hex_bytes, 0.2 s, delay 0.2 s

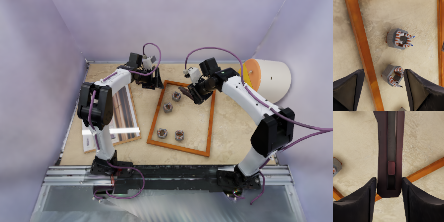R 161 690 451, -32 89 33, 72 0 70, 35. L -46 733 563, 65 67 35, 75 -55 -36, 58. Camera 856, 0 88 48, 100 0 0

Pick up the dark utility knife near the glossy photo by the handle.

7778648D176382F8F9FFF85770183088877A8CC546
